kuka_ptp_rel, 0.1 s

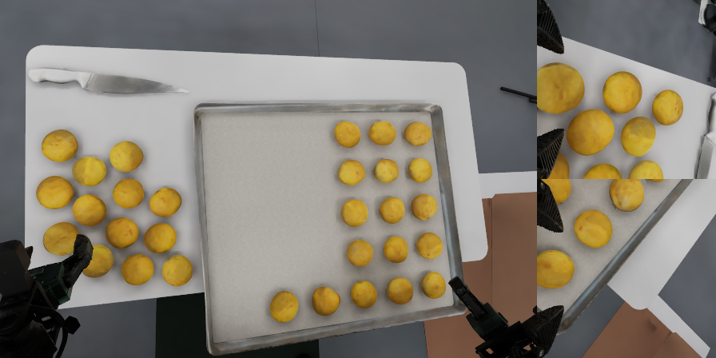R joints 49 -44 -30 -136 -105 24 -70, 267 -459 123, 35 -35 -87, -71 -71 0, 83. L joints 18 65 1 -108 90 34 36, 414 457 60, 54 14 -83, 25 -97 0, 84. Camera 449 196 857, 11 -23 -97, -2 -97 23

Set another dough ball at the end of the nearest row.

R: GRIP(82.6)
L: PTP_REL {A1 -0.04, A2 -0.11, A3 -0.19, A4 -0.17, A5 -0.19, A6 -0.04, A7 0.13}
L: GRIP(83.1)
